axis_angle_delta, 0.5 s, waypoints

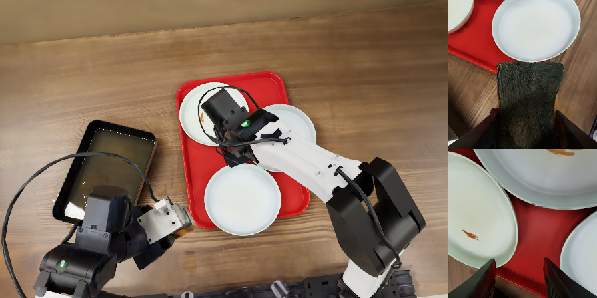R 356 -19 77, 30 13 -95, -91 -27 -32, 45. L 160 126 147, 26 -50 -83, -89 -46 0, 45. Camera 66 12 861, 33 -2 -94, -10 -99 -1

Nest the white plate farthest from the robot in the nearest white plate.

right position: 0.6 -0.4 -0.2; rotation: -0.77 -0.56 -0.30 3.0
left position: 0.0 0.0 0.0; rotation: -0.30 -0.95 0.01 0.1; gripper: 4.1
